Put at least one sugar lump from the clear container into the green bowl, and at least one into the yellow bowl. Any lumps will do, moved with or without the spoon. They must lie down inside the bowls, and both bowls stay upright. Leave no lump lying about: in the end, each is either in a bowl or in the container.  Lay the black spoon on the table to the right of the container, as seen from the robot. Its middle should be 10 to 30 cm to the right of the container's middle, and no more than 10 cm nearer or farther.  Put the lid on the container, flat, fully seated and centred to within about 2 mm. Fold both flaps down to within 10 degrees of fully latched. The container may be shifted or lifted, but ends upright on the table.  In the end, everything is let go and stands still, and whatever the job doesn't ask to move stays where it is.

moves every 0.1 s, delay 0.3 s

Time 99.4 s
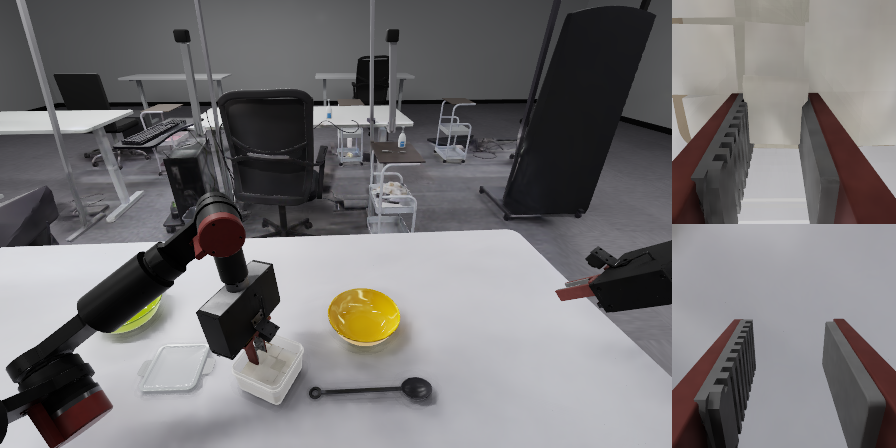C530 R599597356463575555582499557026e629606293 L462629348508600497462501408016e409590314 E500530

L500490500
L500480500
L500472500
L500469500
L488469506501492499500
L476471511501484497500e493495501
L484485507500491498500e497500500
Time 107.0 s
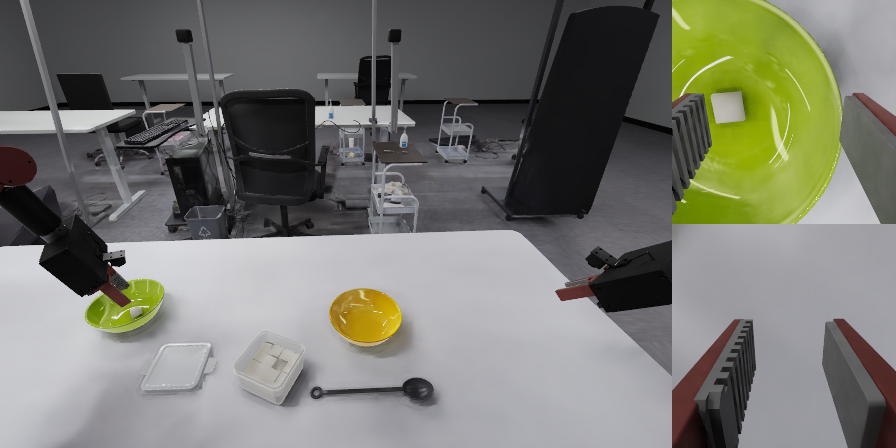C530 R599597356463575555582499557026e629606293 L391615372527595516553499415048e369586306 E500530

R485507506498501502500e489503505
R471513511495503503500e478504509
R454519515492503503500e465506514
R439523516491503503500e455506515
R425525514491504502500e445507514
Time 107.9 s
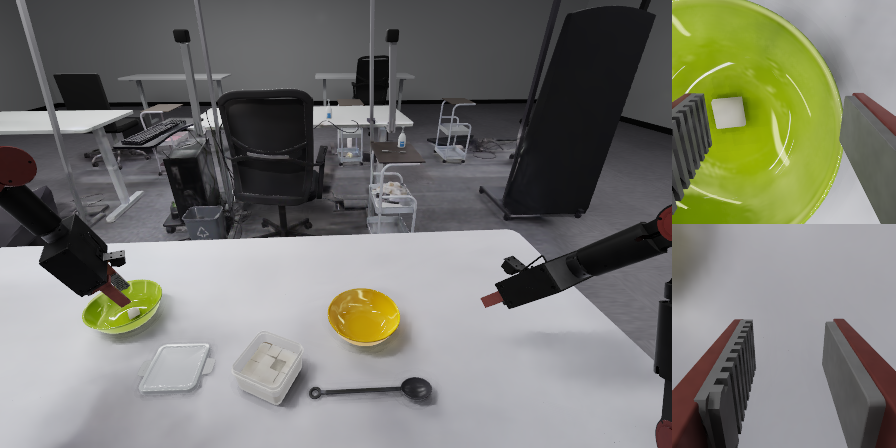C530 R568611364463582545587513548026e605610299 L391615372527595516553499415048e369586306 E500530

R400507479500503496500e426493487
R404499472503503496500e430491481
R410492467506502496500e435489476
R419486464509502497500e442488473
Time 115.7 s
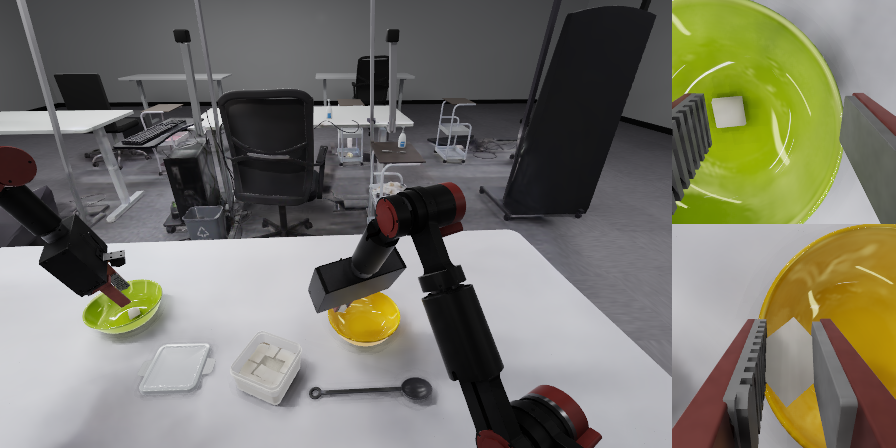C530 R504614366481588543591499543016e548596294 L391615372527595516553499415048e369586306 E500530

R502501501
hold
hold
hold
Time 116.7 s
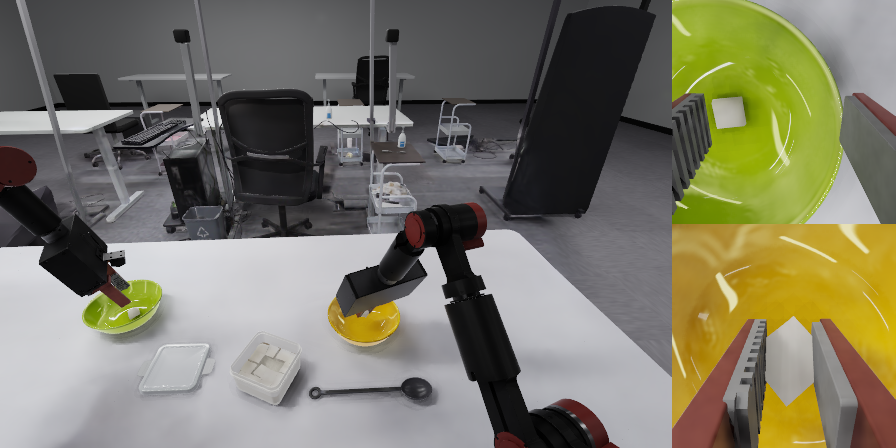C530 R512627372481589541591500542016e555602295 L391615372527595516553499415048e369586306 E500530

hold
hold
R499500500499500500514
R500500500499500500511
R500500500500500500505
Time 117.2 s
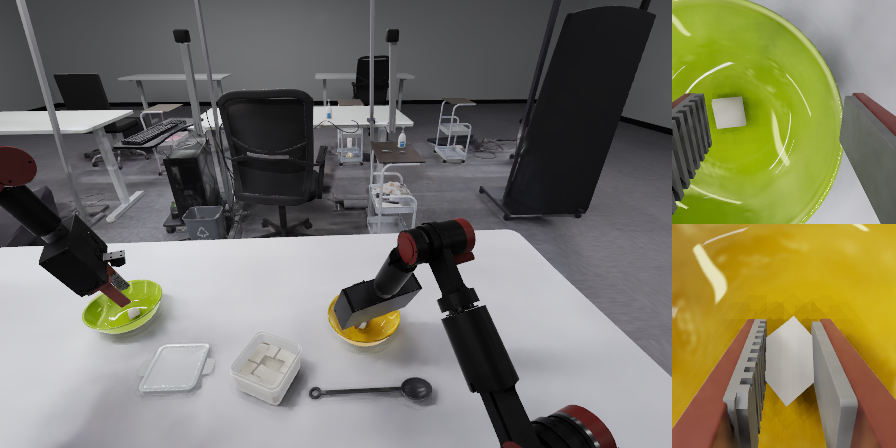C530 R512632372482590540591500542016e557605295 L391615372527595516553499415048e369586306 E500530

hold
hold
hold
R500483500
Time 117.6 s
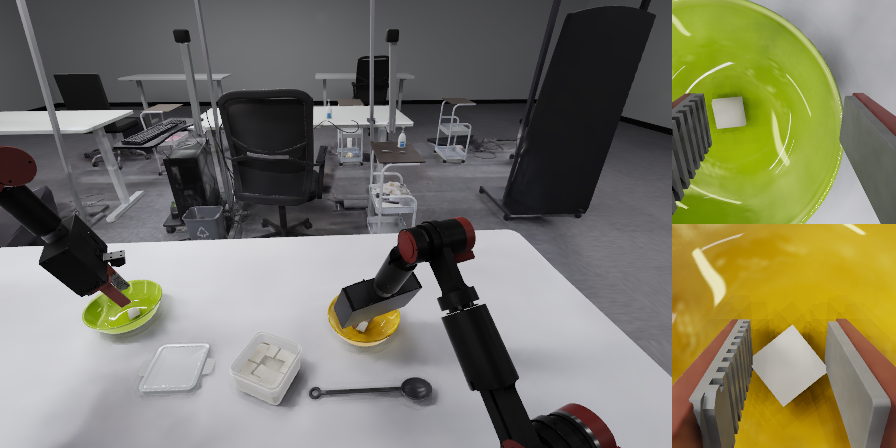C530 R512632372482590540591500542027e557604295 L391615372527595516553499415048e369586306 E500530

R500466500
R491460485500492500509
R483460469500484500509
R489479479500490500500
R498496495e494499496
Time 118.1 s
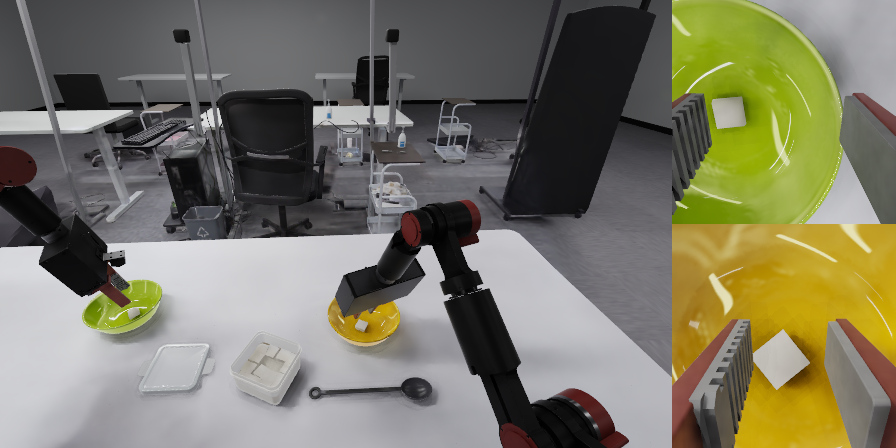C530 R512623371481590539590500543030e556601297 L391615372527595516553499415048e369586306 E500530

Re495500497
hold
hold
hold
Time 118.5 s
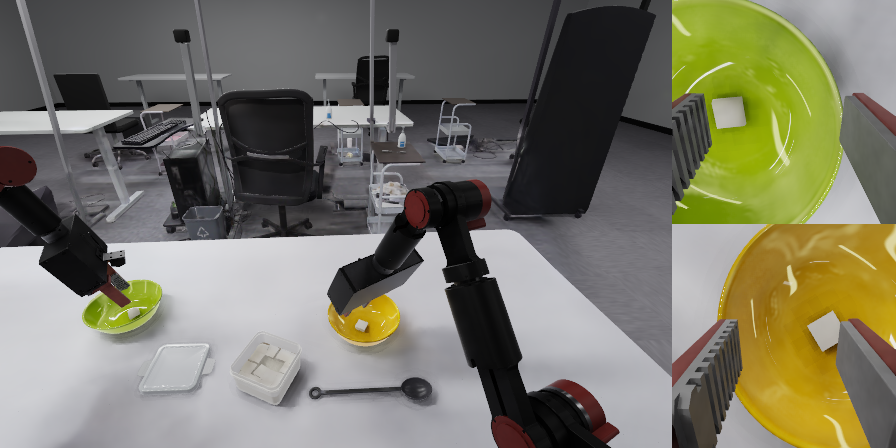C530 R508614364477590537584500554036e553597297 L391615372527595516553499415048e369586306 E500530

R495500495500496500500e500502499
R484502481500487501500e503507498
R473506463501478501500e506513497
R469510449501471500500e508517495
R471512441500468499500e508516495
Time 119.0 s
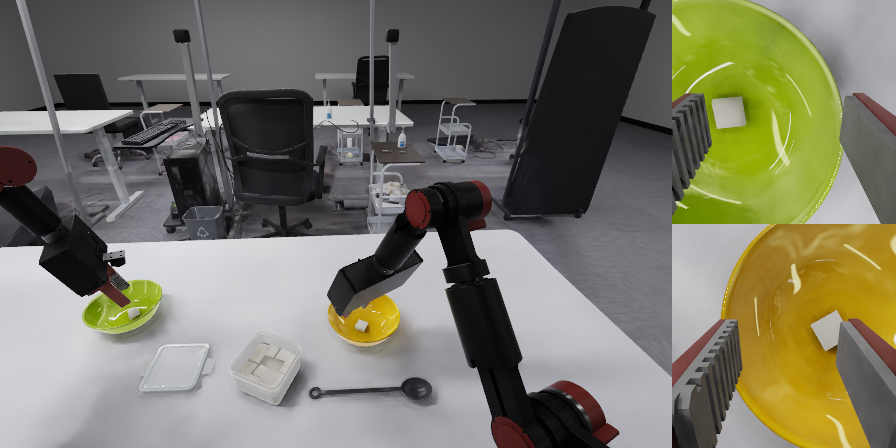C530 R506615362474590536581500558036e554598297 L391615372527595516553499415048e369586306 E500530

R479513446499473499500e507514495
R489509464499483500500e505509496
R497503486500494500500e502504498
hold
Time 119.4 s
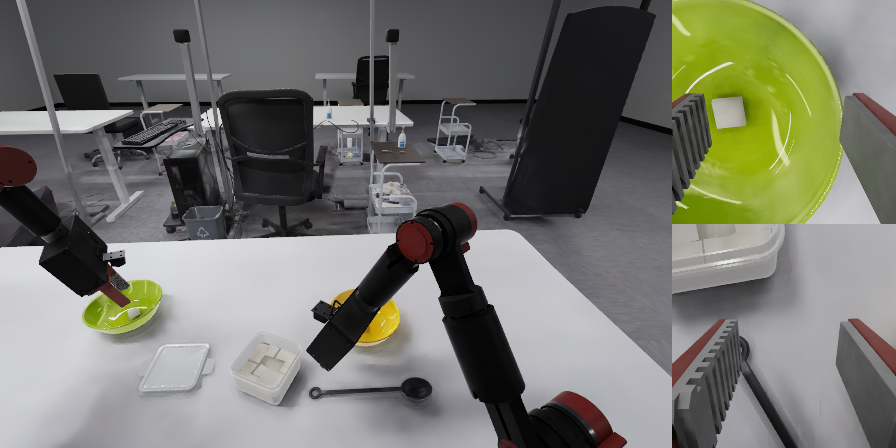C530 R492619340461589523550499587036e556604295 L391615372527595516553499415048e369586306 E500530

hold
hold
hold
L505502495500504500500e500504498
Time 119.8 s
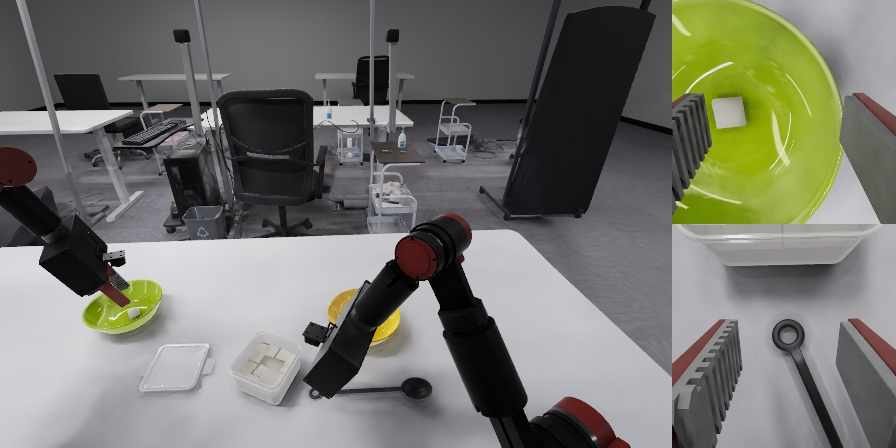C530 R491620333459590518540500592036e557606294 L391615372527595516553499415048e369586306 E500530

L517506482501512500500e499512495
L528511467501521499500e498521490
L533515455500527498500e497524488
L531516449500528499500e497525486
L525513453500525499500e498521487
L515508469500516499500e499513492
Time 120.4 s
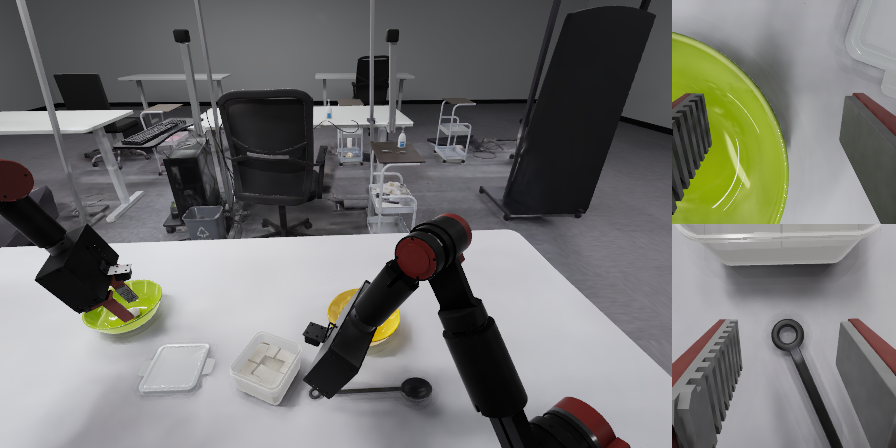C530 R491620333459590518540500591036e557606294 L399618363531595511532500405048e369592303 E500530

L505504488499506500500e500505497
L501502498
hold
hold
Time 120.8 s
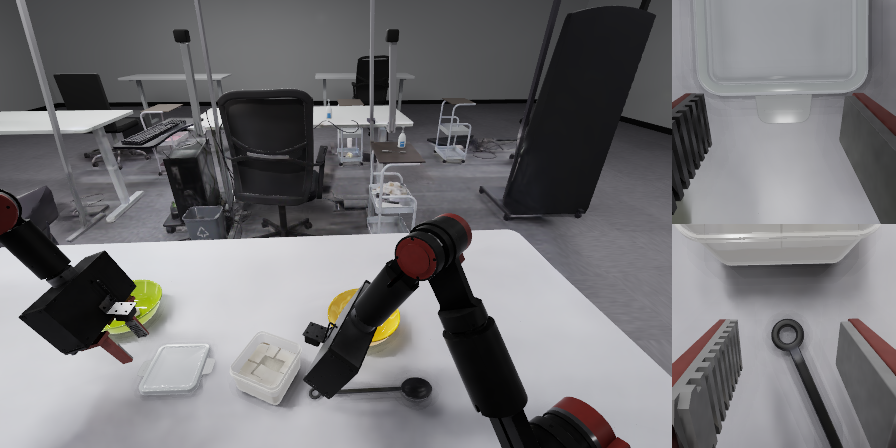C530 R491620333459590518540500591036e557606294 L408623347534594501502500400048e368599299 E500530

hold
L499507499500499505500e502501501
L497521499499498516500e507502504
L495528499499497523500e512502507
L497520499500498519500e510501506
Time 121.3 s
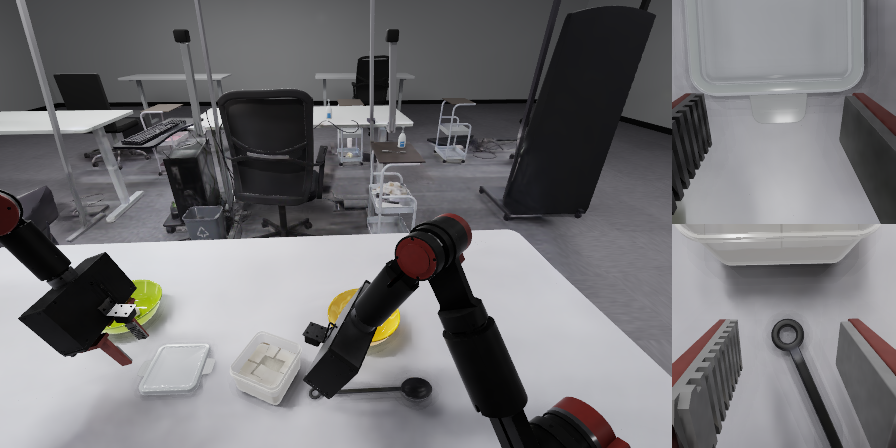C530 R491620333459590518540500591036e557606294 L407623346532595500502499400048e368600299 E500530

L498508500500500508500e505500503
hold
hold
hold
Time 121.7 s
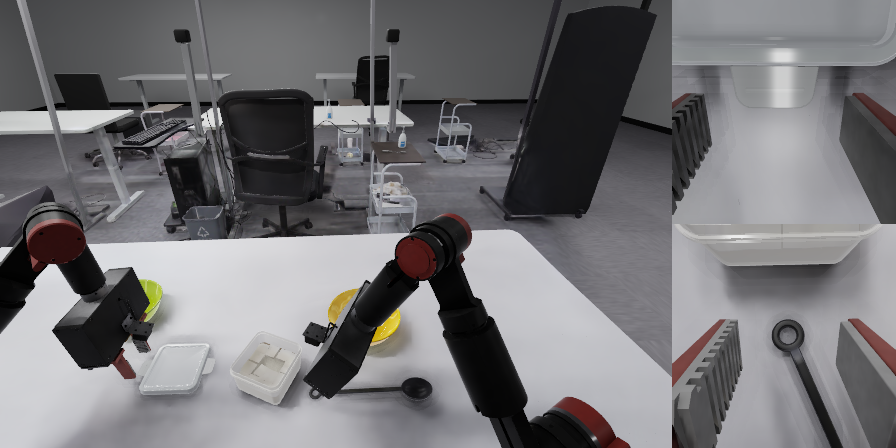C530 R491620333459590518540500591036e557606294 L406632346507600500505499400048e371600301 E500530

hold
L500501500
L500503500
L500503500
L500503500
L500503500
L501503500
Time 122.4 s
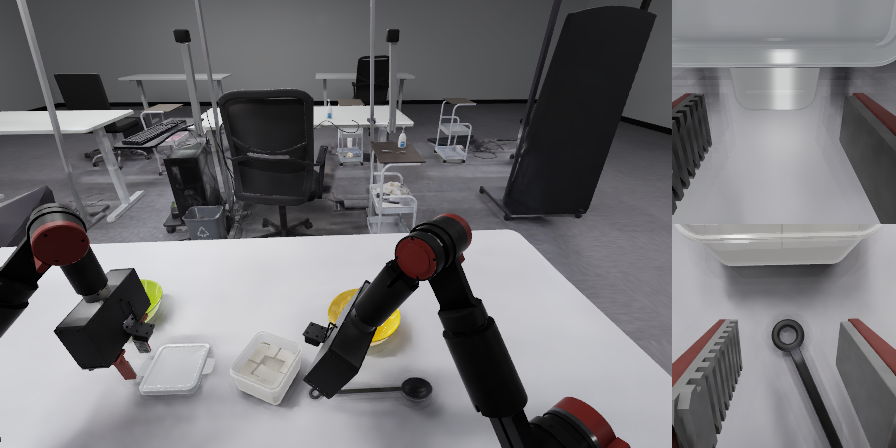C530 R491620333459590518540500591036e557606294 L406632346506600500505500400048e372600301 E500530

L501503500
L501503500
L501502500
L501502500
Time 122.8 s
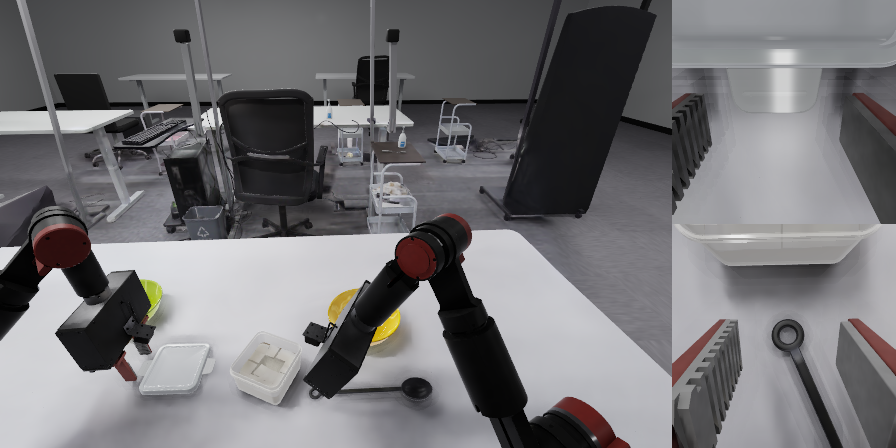C530 R491620333459590518540500591036e557606294 L406633346506600500505500400048e372601300 E500530

L501503500
L501502500
L501502500
L502503501
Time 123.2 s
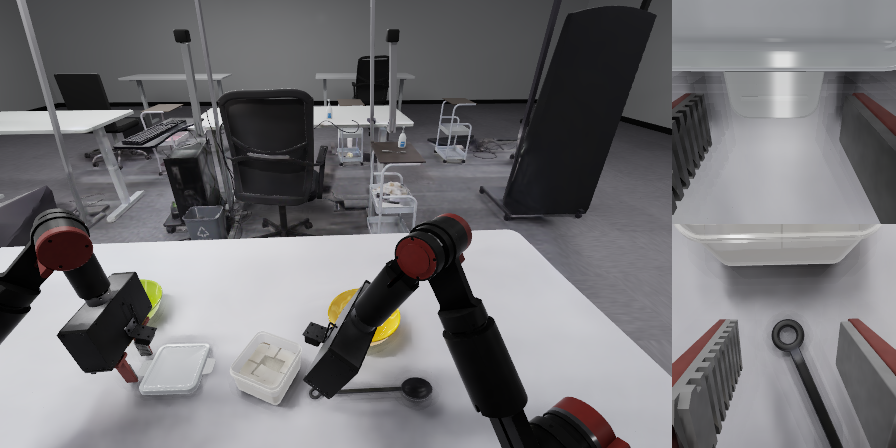C530 R491620333459590518540500591036e557606294 L406634346506600500505500400048e372601300 E500530

L501503501
L501503500
L502503500
L501502500
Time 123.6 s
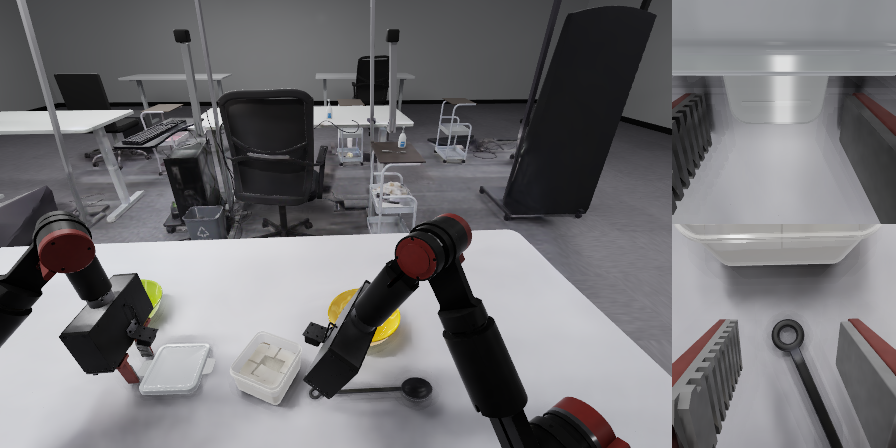C530 R491620333459590518540500591036e557606294 L406635346506600500505500400048e372602300 E500530

L501502500
L501503500
L500502500
L500500500
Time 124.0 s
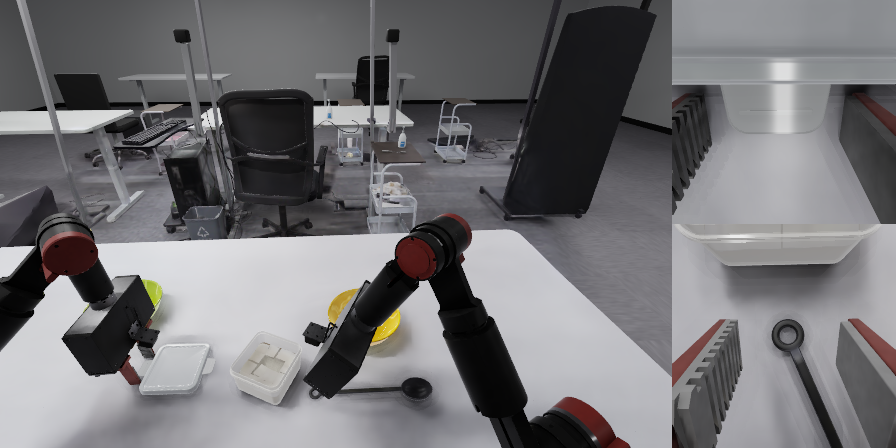C530 R491620333459590518540500591036e557606294 L407636346506600500505500400048e372602300 E500530

hold
L500500500
L500499500
L500498500
hold
L502500500
L503500500
L503499501
L503500501
L502500500
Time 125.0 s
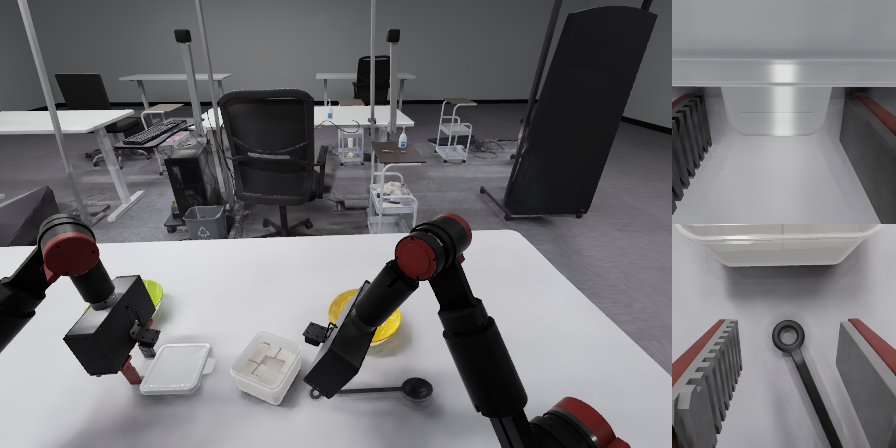C530 R491620333459590518540500591036e557606294 L407636346506600500505500400048e372602300 E500530

L501500500500500500460
L501500500500500500460
L500500500500500500462
L500500500500500500469
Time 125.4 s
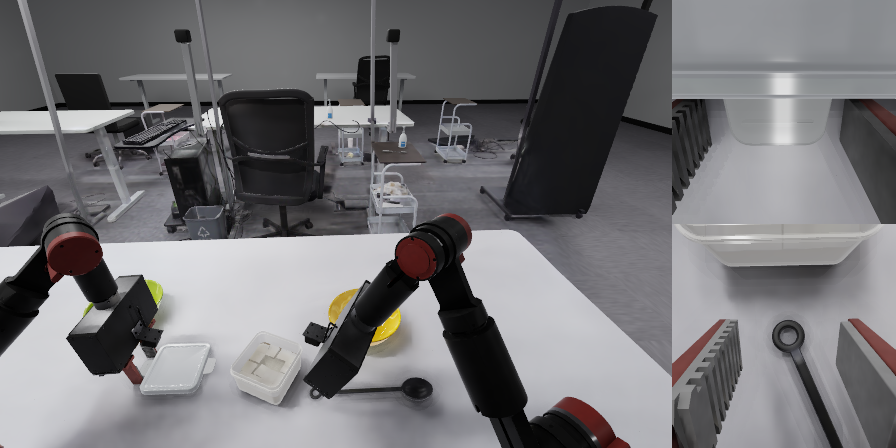C530 R491620333459590518540500591036e557606294 L408636346506600500505500400043e373602300 E500530

L500500500500500500469
L500500500500500500469
hold
hold
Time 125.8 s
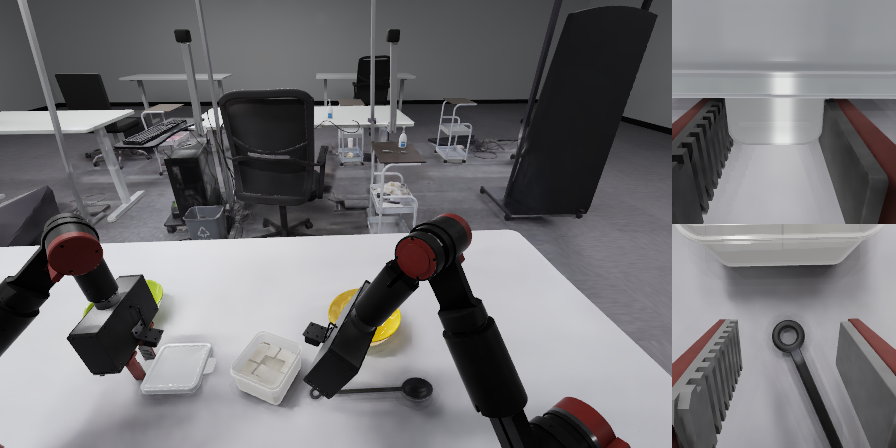C530 R491620333459590518540500591036e557606294 L408636346506600500505500400032e373602301 E500530

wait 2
L500490500
L500480500
L500468500
L500459500
L514462502501508498490
L527469503500516497490
L531471502500518497490
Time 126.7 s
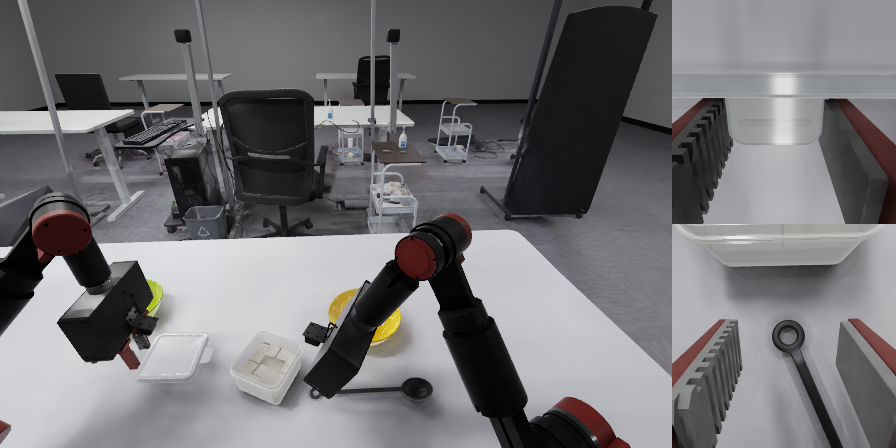C530 R491620333459590518540500591036e557606294 L408626346506600500505500400032e375597304 E500530

L531471501500517496490
L517484501500509498490
L504496501
hold
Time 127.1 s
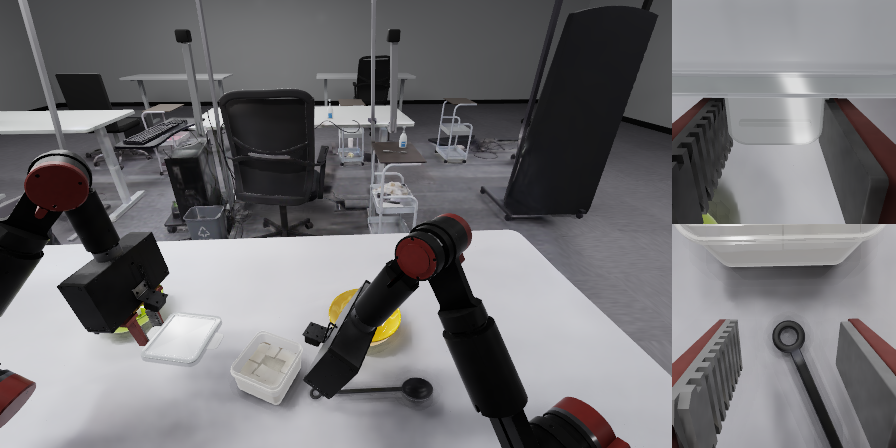C530 R491620333459590518540500591036e557606294 L419612347510599498484500401032e381588311 E500530

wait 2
L519504502499503499490e511501503
L560512505499510497490e537500509
L588516504500514497490e555499511
L573512500500511498490e547497507
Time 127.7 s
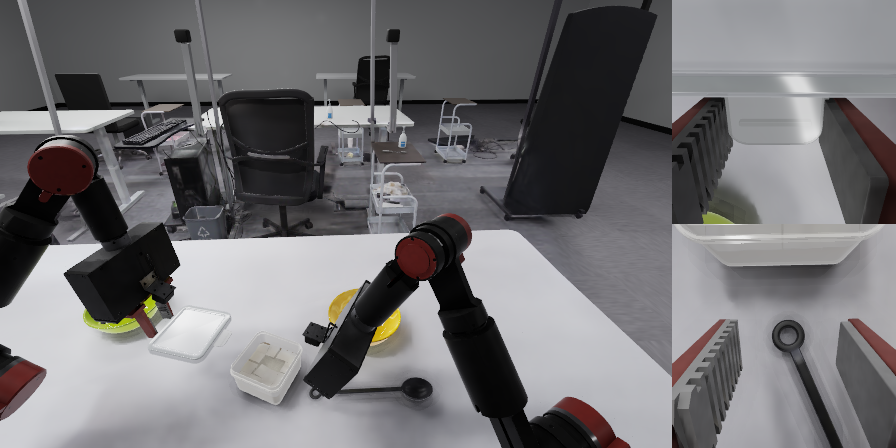C530 R491620333459590518540500592036e557606294 L423610348511599497478500403032e386585313 E500530

L532504499500505499490e521498503
L506500500
hold
hold
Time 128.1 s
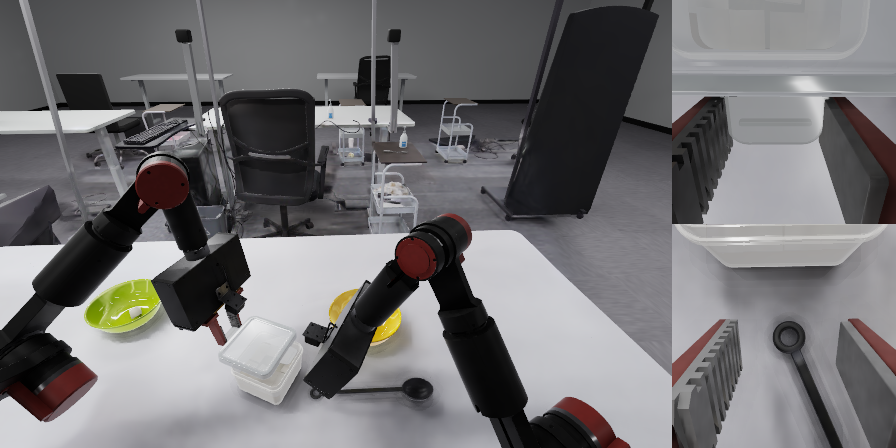C530 R491620333459590518541500591036e558606294 L452615348514599494462500407032e402585316 E500530

hold
L501501500
L502501499
L503501498
L503501498
L503501499
L503501499501500501490e510506498
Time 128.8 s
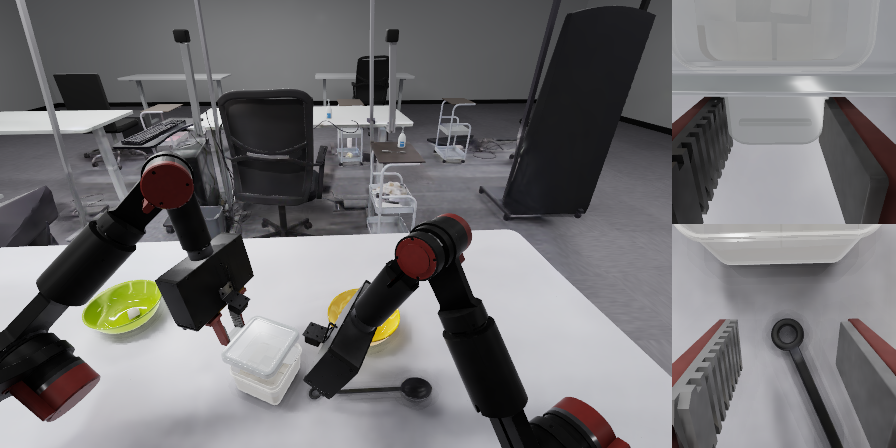C530 R491620333459590518540500591036e557606294 L452615348514599494462500407032e403584316 E500530

L501503499e510507498
L501504499500500502490
L500503500501500503490
L500503500
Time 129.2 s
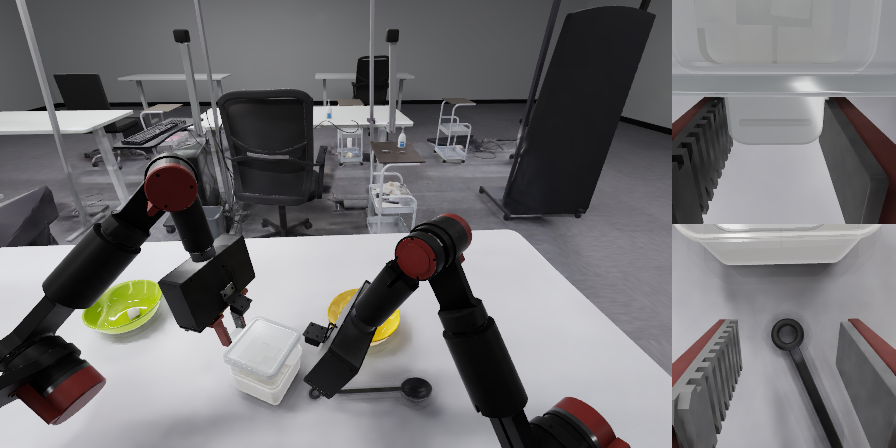C530 R491620333459590518540500591036e557606294 L453616348513599495463500407032e405585316 E500530

L500504500501500502490
L500504500501500503490
L500503500
L500503500501500502490e508505498
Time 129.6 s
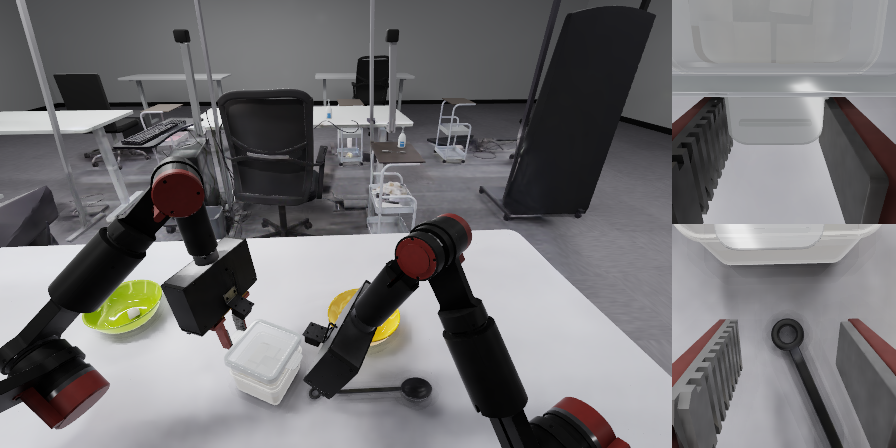C530 R491620333459590518540500591036e557606294 L453617348510599496463500407032e406587315 E500530

L500504500e509506498
L500504500501500502490
L500503500501500503490
L500503500
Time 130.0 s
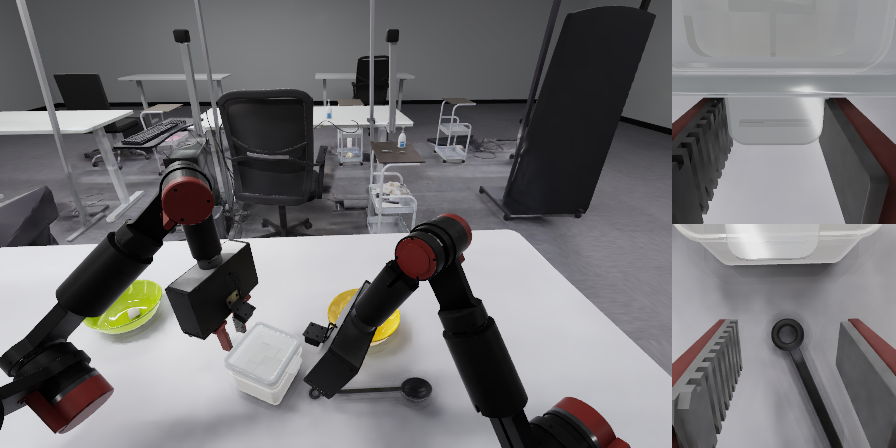C530 R491620333459590518540500591036e557606294 L453618348507600497463500407032e408587315 E500530

L500504500501500502490
L500504500501500503490
L500503500
L500502502
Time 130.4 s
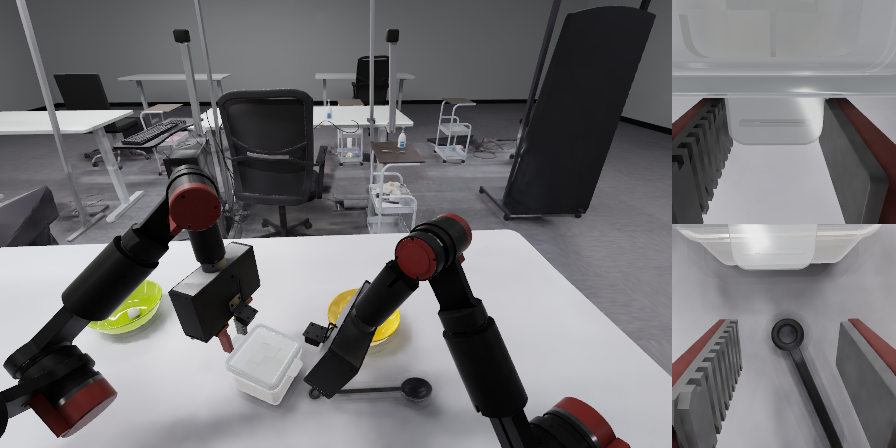C530 R491620333459590518540500591036e557606294 L453620348504600499463500407032e409588315 E500530

L501501503e506502499
L502500503e508502499
L502501503
L501501502
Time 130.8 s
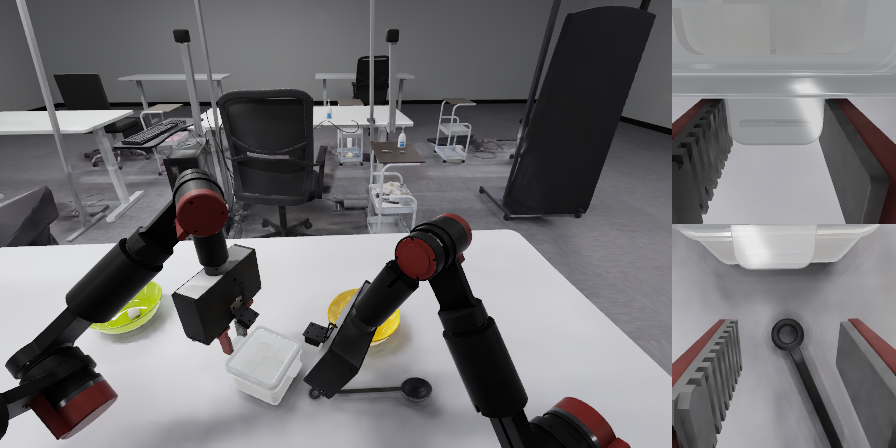C530 R491620333459590518540500591036e557606294 L453621348501600500462500407032e410588315 E500530

L499500501
L498500501
L497500501
L497500501
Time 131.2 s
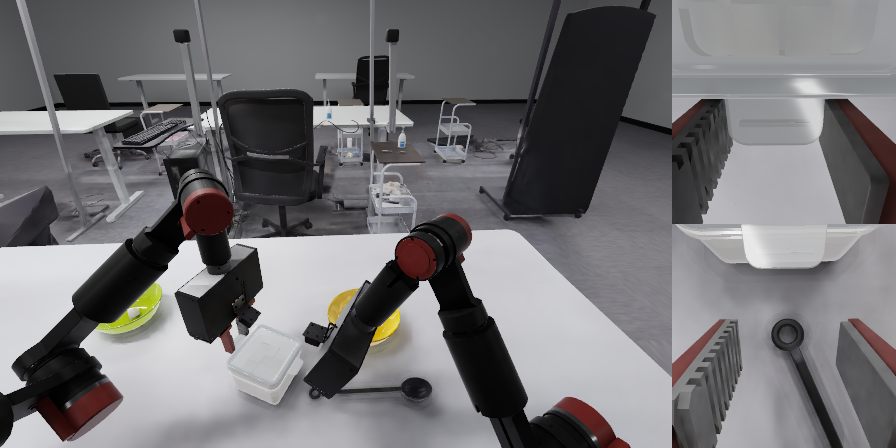C530 R491620333459590518540500591036e557606294 L453621349501600499462500407032e411589314 E500530

hold
L500502500
L500503500e505506498
L500503500e505506497
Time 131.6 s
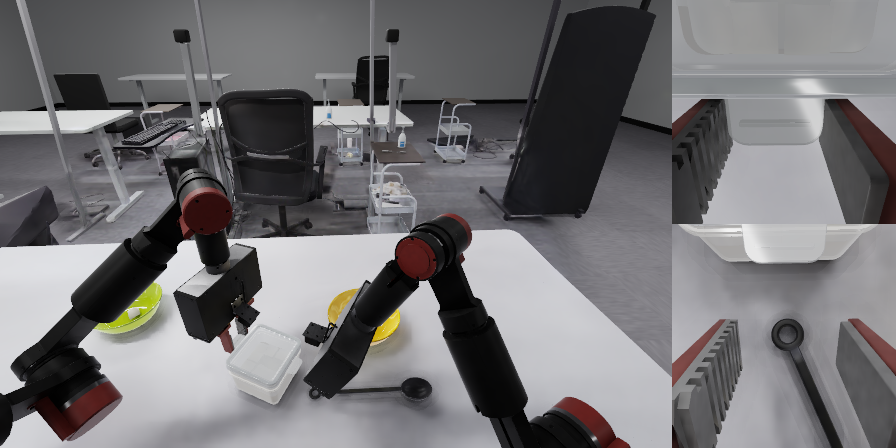C530 R491620333459590518540500591036e557606294 L452621349501600499462500407032e411589314 E500530

L500504500
L500504499
L500503500
hold
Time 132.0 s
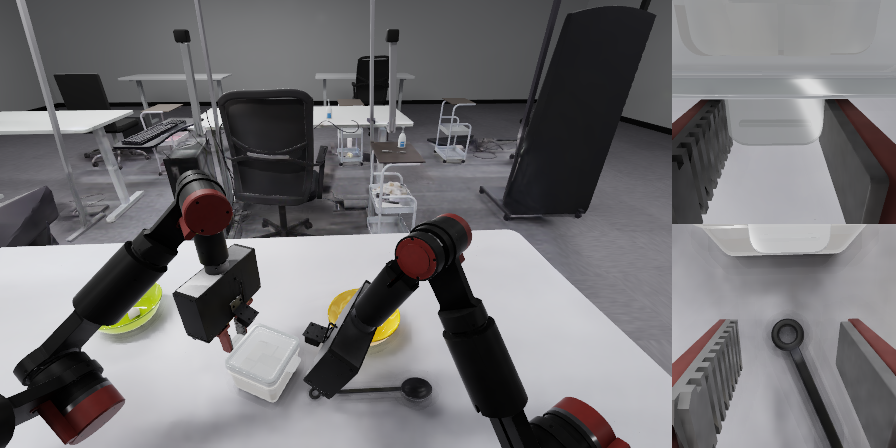C530 R491620333459590518540500591036e557606294 L452622350501600499463500407032e412590314 E500530

hold
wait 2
R498501501500499500476 L500500500500500500514
R497501501500499500476 L500500500500500500511
R497500501500500500485 L500500500500500500508
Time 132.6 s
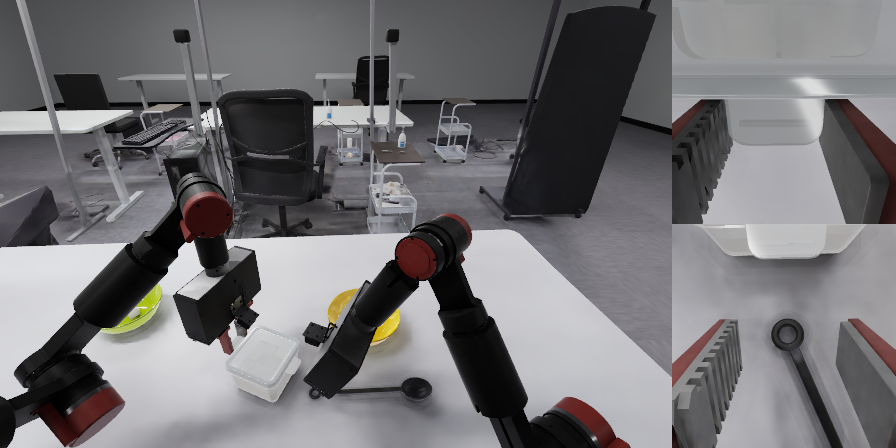C530 R491620333459590518540500591036e557606294 L452623350501600499463500407032e412591314 E500530

R497501501500500500495
R497501501e490501493
R498500501e489501492 L500499500
R497500500 L499498500
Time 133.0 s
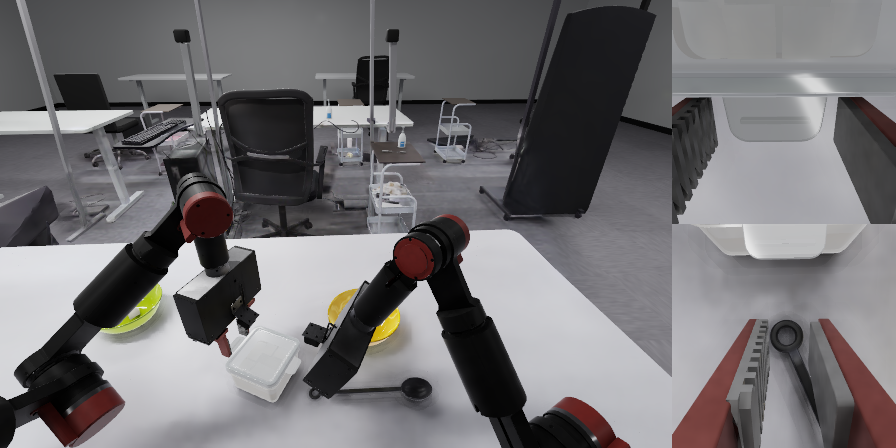C530 R490621334460590518540500592014e557606294 L452623350501600499463500407043e412591314 E500530

R497501501 L499498500
R497501501 L499498500
R497501501 L499498500
R497500501e493499495 L499498500
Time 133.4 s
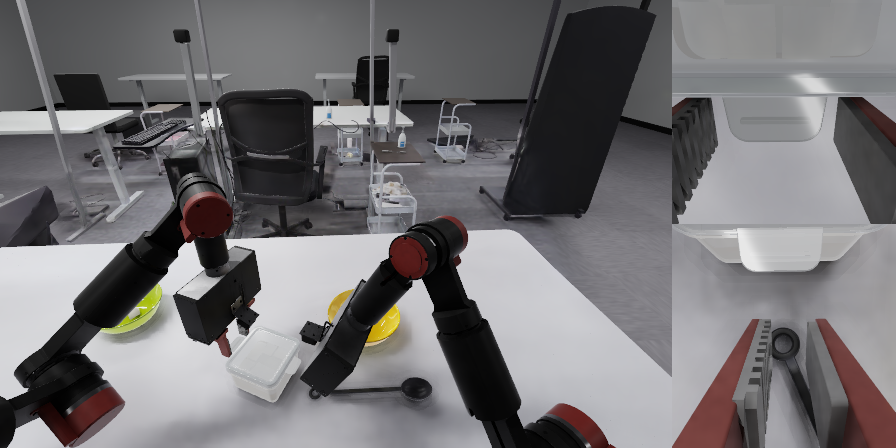C530 R489621335460590518540499592013e555606292 L452623350501600499463500407043e412591314 E500530

R497500501e492499494 L498497500
R497501501 L498497501
R498501501 L499497501e504500499
R498500501 L499497500e505501499
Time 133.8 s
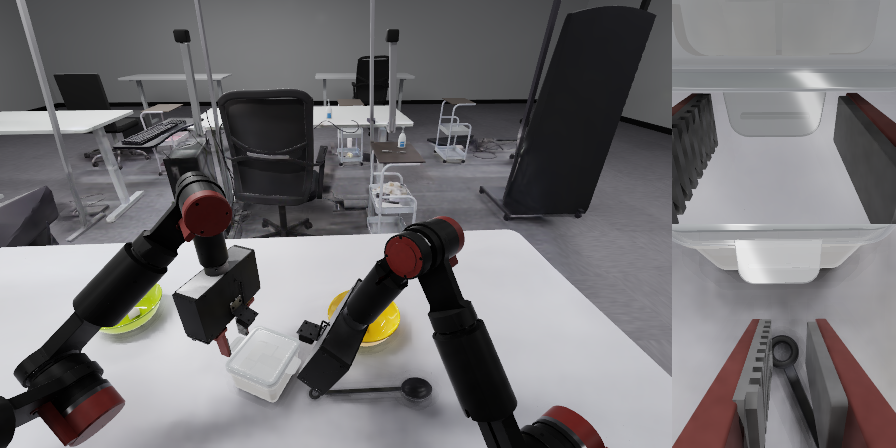C530 R488621335460590519540499592013e553606292 L451622350501600499463500407043e412591314 E500530

R498500501 L499497500
R497500501500499500500 L498498501500500500471
R497501501 L498499501500500500471
R497501501e493499495 L498499501500500500481
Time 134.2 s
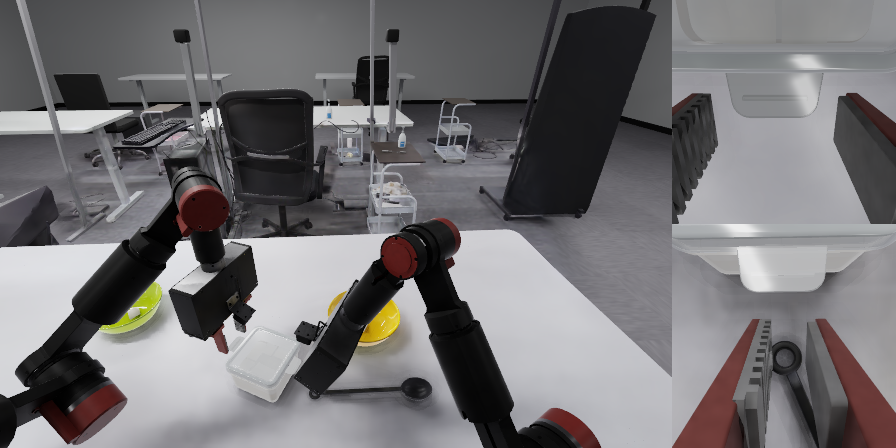C530 R487622335460590518540499592013e552606291 L450621350501600500463500407043e412590314 E500530

R497500501e492499495 L498499501500500500493
R497500501
R497501501 L499500500
R497500501
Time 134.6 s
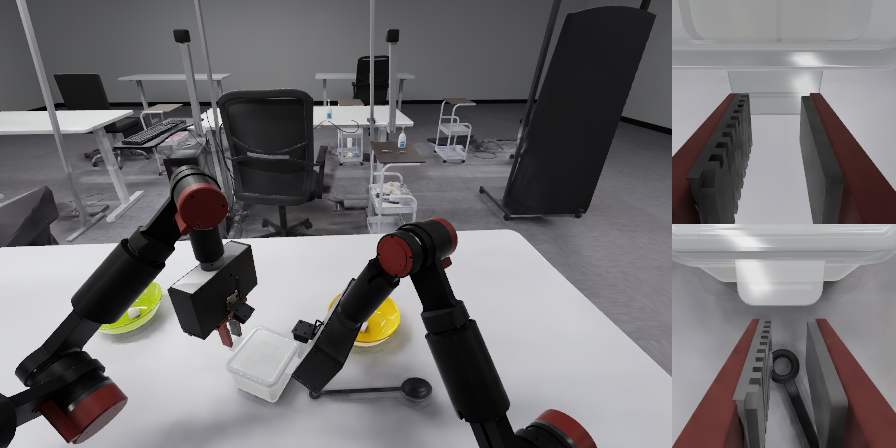C530 R486622336460590518539499592013e551605290 L450620350502600500462500407017e412590314 E500530

R497500501 L499500500
R497501501 L498501500
R498501501
R498501501 L499501501
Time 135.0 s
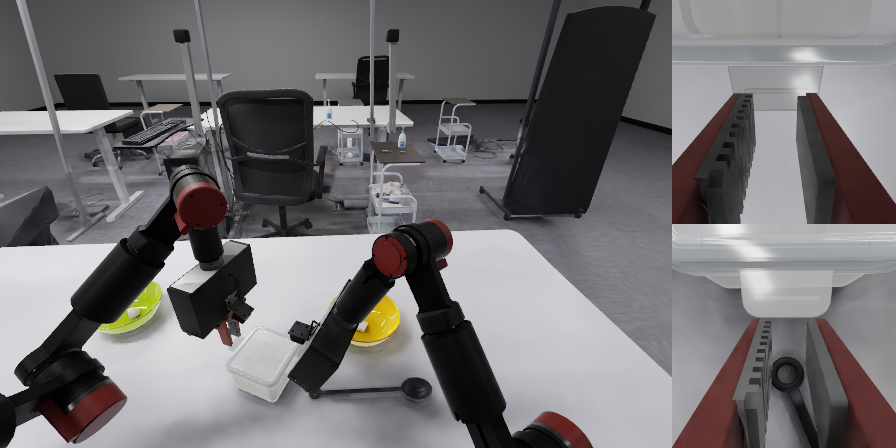C530 R485622336460590518539500592013e550605290 L450620351502600500462500407015e412590314 E500530

R499503501 L500503501
R499503500 L500503500
R500503500 L500503500
R500503500 L500503500
